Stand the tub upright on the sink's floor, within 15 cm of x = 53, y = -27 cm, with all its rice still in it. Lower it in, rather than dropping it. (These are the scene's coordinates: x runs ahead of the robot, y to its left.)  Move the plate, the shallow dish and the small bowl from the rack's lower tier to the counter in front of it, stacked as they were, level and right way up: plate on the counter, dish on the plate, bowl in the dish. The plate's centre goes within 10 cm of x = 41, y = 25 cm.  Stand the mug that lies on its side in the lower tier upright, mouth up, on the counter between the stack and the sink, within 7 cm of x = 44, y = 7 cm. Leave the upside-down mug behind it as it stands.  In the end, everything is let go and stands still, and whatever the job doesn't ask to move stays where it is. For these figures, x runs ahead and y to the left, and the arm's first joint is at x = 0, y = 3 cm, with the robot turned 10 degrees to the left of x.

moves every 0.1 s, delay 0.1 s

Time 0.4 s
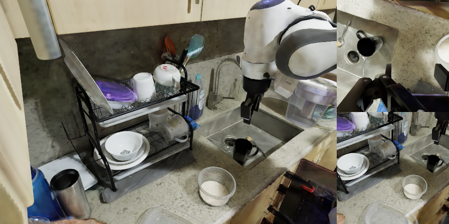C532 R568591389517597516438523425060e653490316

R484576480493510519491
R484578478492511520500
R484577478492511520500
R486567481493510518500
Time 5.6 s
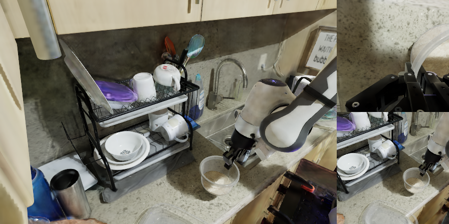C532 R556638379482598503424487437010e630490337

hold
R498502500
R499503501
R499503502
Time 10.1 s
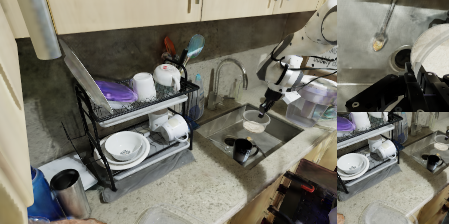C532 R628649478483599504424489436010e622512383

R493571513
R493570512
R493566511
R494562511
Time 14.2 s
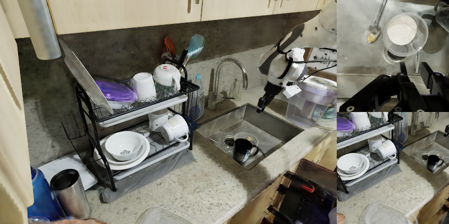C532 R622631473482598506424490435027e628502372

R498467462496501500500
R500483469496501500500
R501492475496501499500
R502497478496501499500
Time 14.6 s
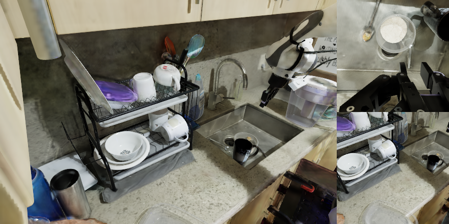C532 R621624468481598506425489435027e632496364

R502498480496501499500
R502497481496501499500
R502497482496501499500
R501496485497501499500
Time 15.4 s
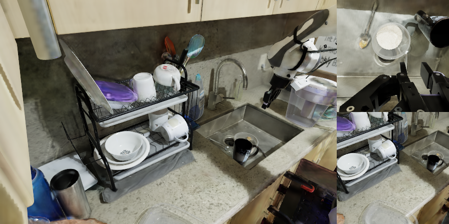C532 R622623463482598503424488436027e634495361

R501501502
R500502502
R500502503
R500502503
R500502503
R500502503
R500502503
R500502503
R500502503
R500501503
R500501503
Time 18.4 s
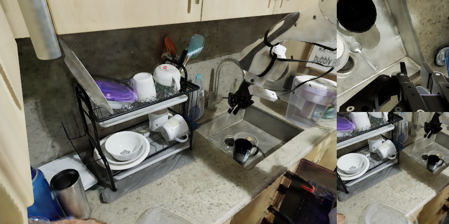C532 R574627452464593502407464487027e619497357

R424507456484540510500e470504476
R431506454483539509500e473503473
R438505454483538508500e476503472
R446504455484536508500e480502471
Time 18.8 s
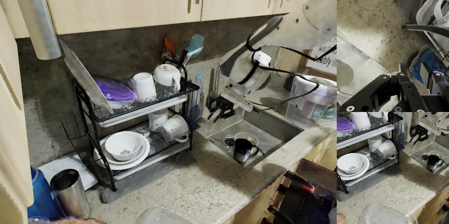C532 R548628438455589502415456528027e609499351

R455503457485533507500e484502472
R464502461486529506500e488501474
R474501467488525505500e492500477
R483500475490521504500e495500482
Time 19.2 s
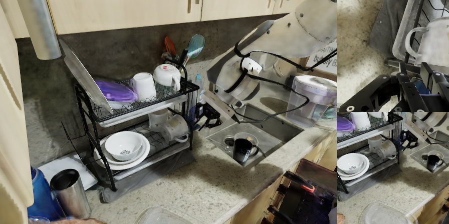C532 R530629424449586503430457557027e603500343

R493500484493516503500e499499487
R501500492496511502500e501498493
R506500498498507501500
R509500500499505501500
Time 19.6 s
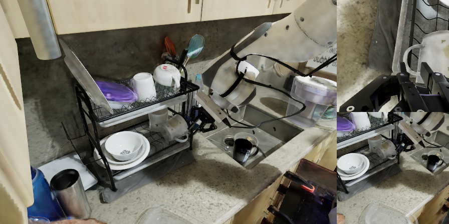C532 R525629418447585503439460568027e601500339

R509500500499504501500
R508500499499504501500
R507501498499504501500
R506500498
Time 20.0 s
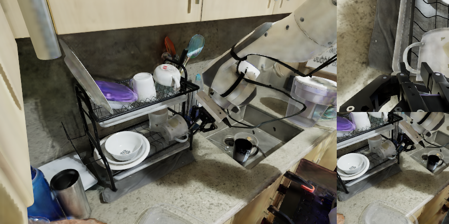C532 R525629419447585504441460570027e601500339

R504499498
R502498498
R500497498
R500496499
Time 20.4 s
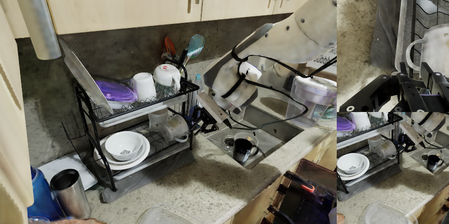C532 R527630418448585505442460571027e601500338

R500496499
R500497499
R500498499
hold
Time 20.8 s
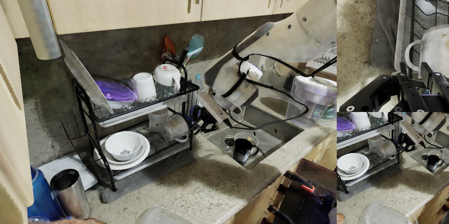C532 R527629418447585505443460571027e602500339

hold
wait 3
R496507501
R492513502
R487521502
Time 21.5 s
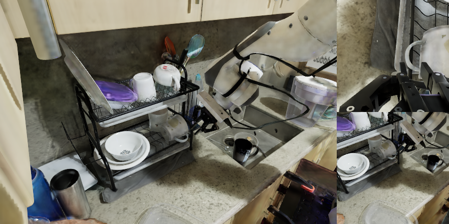C532 R527628418446584505443460571027e602500339

R482529504
R480532507
R479532509
R479531510500500499500
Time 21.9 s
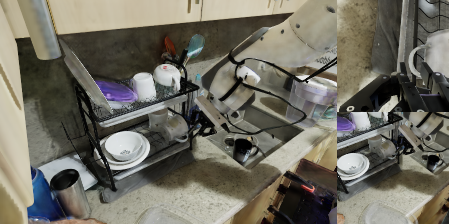C532 R524634416447584505443459571027e597503338

R479529510
R481527510
R482525509
R486520509
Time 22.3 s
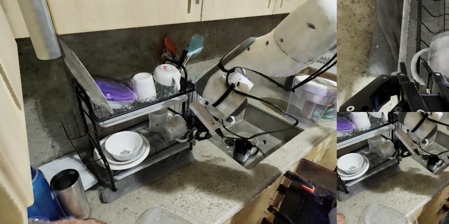C532 R521639417447585506443460572027e592507337

R489515508
R491513507
R492511506
R493511505
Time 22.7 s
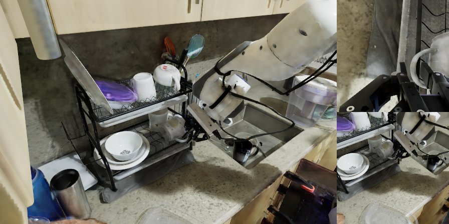C532 R519640418448585506443459571027e589509337

R493510504
R494509504
R496507504
R497504502500500500473
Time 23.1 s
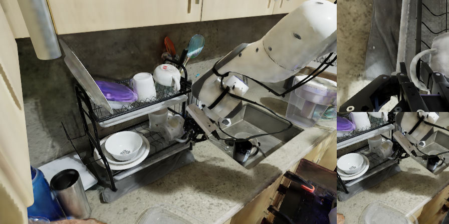C532 R518642419447585505443460572027e587511338

R498501501500500500473
R499499499500500500477
R502500497500500500485
R502490494500500500485
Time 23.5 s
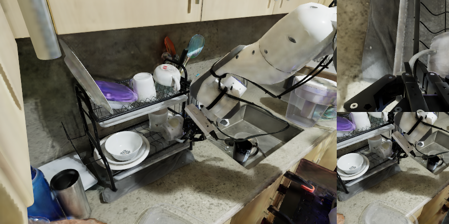C532 R517643420447584505443459571015e586512338

R501480490500500500485
R500473488
R500467487
R501468489
R503471492
R505477495
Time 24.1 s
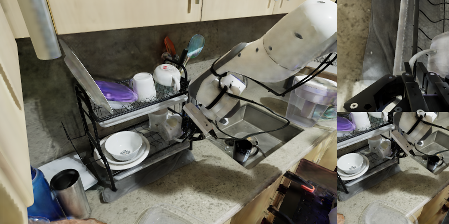C532 R515640417447585505442460571015e588510337

R507481497
R507482498
R506482498
R503483497
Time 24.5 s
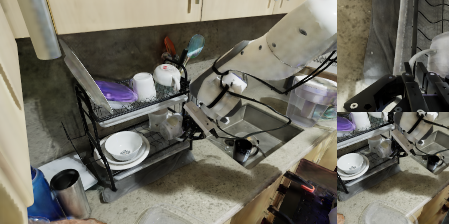C532 R516638417448585505442460571015e590508337

R501485496
R500490497
R500495499
hold
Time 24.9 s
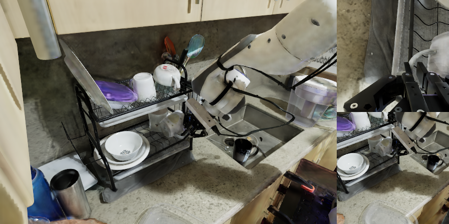C532 R517634416446584505443459572015e593506337

R499503502
R499504502
R498503502
R498503502
R498503502
R498503502
R498503502
R498503502
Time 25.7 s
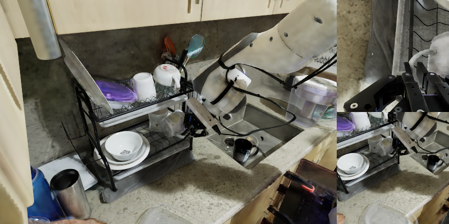C532 R517634416447584505443460572015e593506337

R497502502
R497501502
R497500502
R497499501
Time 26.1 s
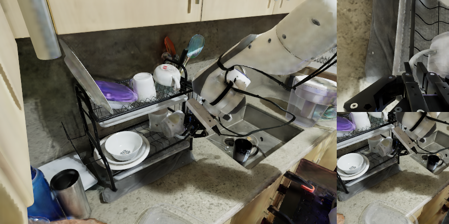C532 R517635416447585505443460571015e593506337

hold
hold
hold
hold
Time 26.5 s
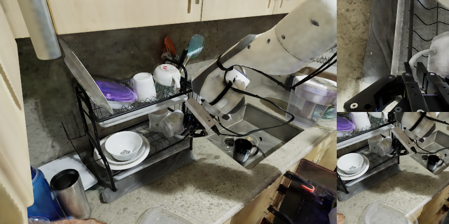C532 R516635416447585506443459571015e593506336

hold
R504499490
R507497480
R518495463502498501490
R528493448505496502490
R539492440510490503490
R547491438514485505490
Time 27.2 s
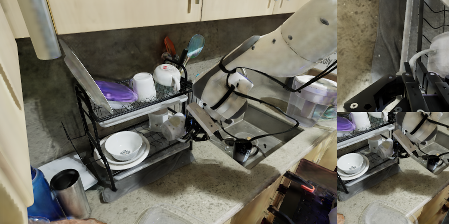C532 R519636410448585508442457569015e595504334

R550493453517481505490
R543494469514483505490
R543495483516482505490
R534495492514485505490
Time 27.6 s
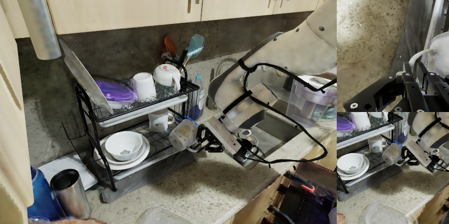C532 R531637398443581514433445550015e605498333

R535499501518481506490
R526499501515484506490
R532504509520479507490
R537507515525475508490
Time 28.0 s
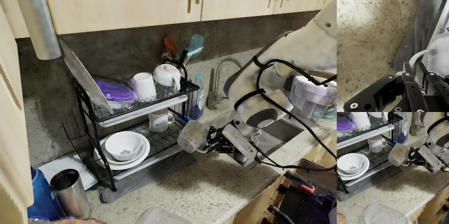C532 R540638400438577517428436528015e608496335

R542510520531471508490
R543512525534470509490
R542513528536470508490
R536513529537470508490
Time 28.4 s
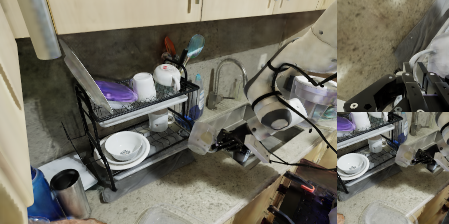C532 R549641406428567518431428492015e606498338

R531513528537470507490
R526513526537469506490
R522513524537468505490
R517512522537468504490
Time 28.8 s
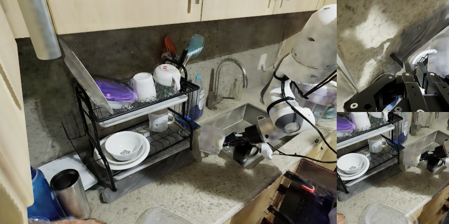C532 R557643416416551516450435443015e592508344

R511511522536468504490
R507510522536468505490
R504508521535467506490
R504508520534468506490
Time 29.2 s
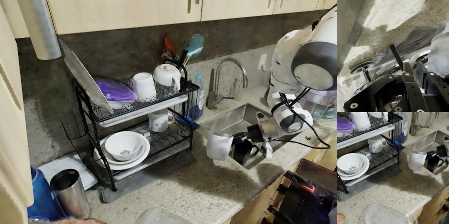C532 R559645421410543508472457414015e582520352

R505507520533469506490
R505508516528474505490
R504509513523478505487
R503511507515484504487
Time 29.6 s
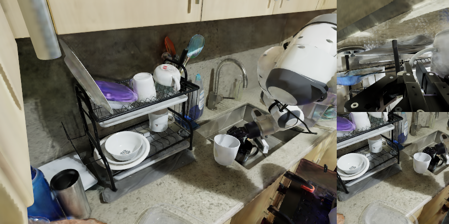C532 R559647427408538496499487401013e577533361

R502512503509489503487e490533511
R503511500505493502490e489530506
R503511499503496502490
R503506501502498502490
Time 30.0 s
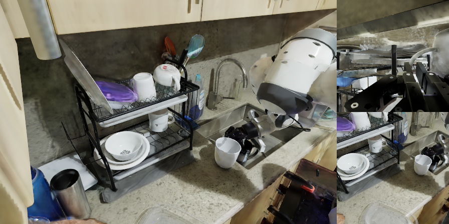C532 R559651428408538489511496401013e575541364

R502502501
R503502501
R504502502
R504502502
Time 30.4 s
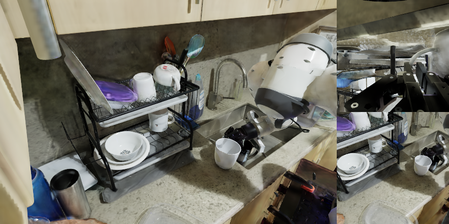C532 R559651428408537488511496401013e574543365

R504502502
R504502502
R504502501
R504503501
R503503501
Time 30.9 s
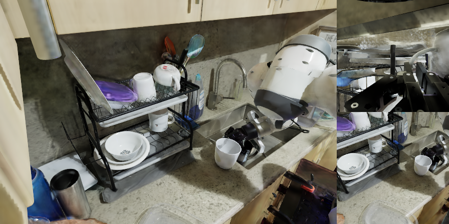C532 R559651428407536488512497401013e574544365

R503503501
R503503502
R503503501
R503503501501500499514
R503503501501500499510
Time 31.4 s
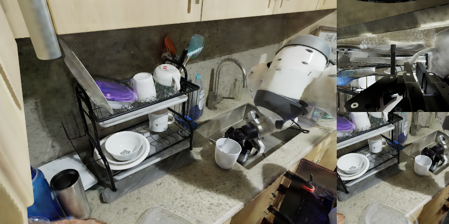C532 R559651428407535488511497401013e574545365

R502503501501500499510
Re492512492
R503495501e492512492
R509491500
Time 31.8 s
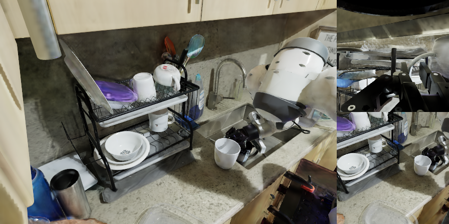C532 R561653429408537489512500401023e573546366

R516489500
R519486500
R523484498497500501500e495514499
R526483496496500501500e496516501
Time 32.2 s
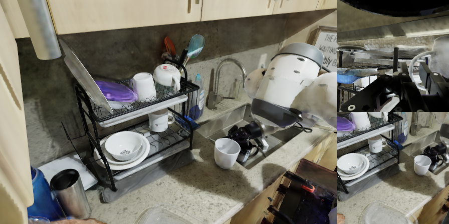C532 R566651431408537490512501401023e572550366

R524477495494502500500
R519471494493503499500
R503454492490506499500
R489439489488508498500e495458458
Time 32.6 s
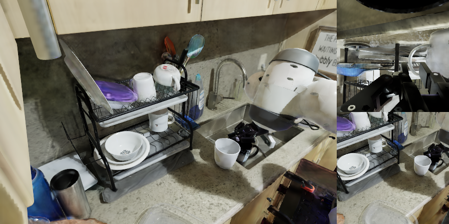C532 R573645433408538491509498400023e571551363

R467430483483513497515e495439432
R449427477479518497515
R431442471475523496512
R420456467472527497500
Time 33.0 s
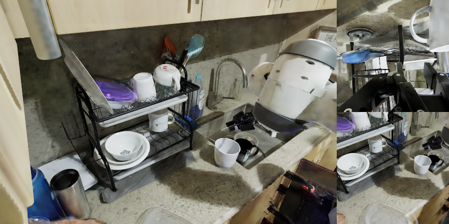C532 R562628433411545496496485401038e569542345

R414471464471529498500
R415481464470529498500
R417489466470529497500
R419493470470528497500
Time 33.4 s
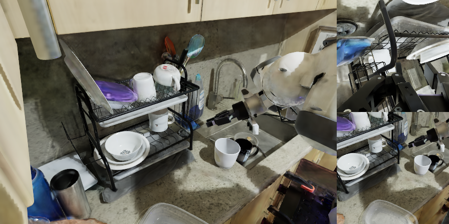C532 R538623425414550507472465410038e573531318

R418499474471528497500e526477466
R416504477471527497500e517483483
R415511478472526497500
R414515479473525498500
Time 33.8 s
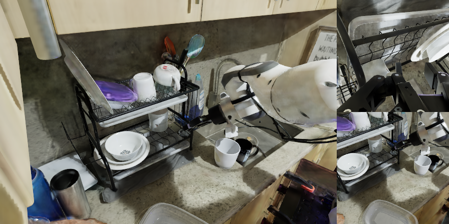C532 R514624417421559515448448432038e578528302

R423515482477522498500
R432515485479519497500
R451512493484514497500
R466509499488511497500
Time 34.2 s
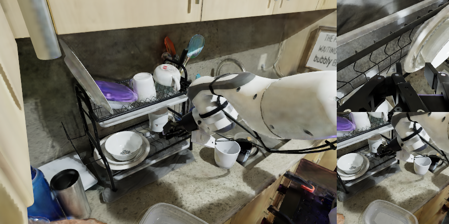C532 R492629409426565518435437457038e577531302

R482505502493507498500
R492503502495504499500
R497502500497502499500
R499502499497502499500
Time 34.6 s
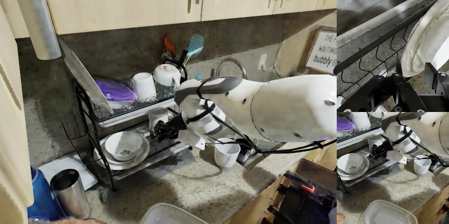C532 R486630410427566519432435465038e575533304

R499501498497501499500
R499502497498501499500
R499501497
R500500497
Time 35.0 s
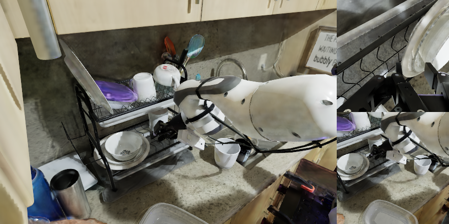C532 R486631410428567519431436466038e575533304

R500498497
R501497498
R501497499
R501497499
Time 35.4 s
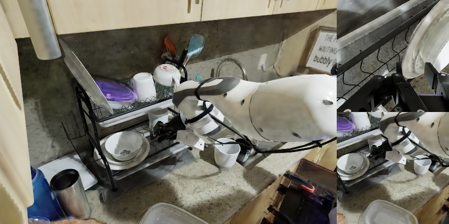C532 R485631409429568519431436467038e575533305

R501498499
R501499499
R502501498
R502502499
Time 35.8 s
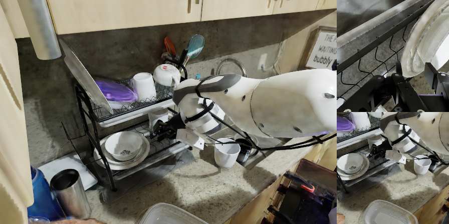C532 R485630409428567518431435468038e575532305

R502502499
R502501500
R502501500
R502501500
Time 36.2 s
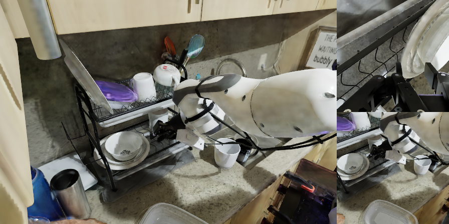C532 R485631409428567518431435467038e575532305

hold
hold
hold
hold
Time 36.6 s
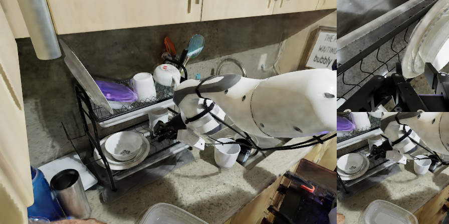C532 R486631409428567518431436467038e575532306

hold
R492506502
R484513504499501500500
R476520507
R470524512
R470525516
R472526517501503500500
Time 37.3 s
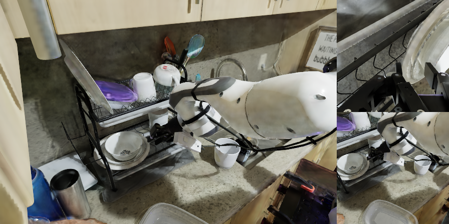C532 R481635409428567516432435467038e573534308

R474527515501503500500
R474527514501503499500
R476526513501503499500
R478525513501503499500
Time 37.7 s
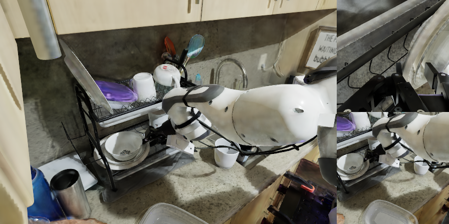C532 R476639410428567516432435466038e570539310

R483521511500503500500
R488517510500503500500
R491514508500503500500
R493511507
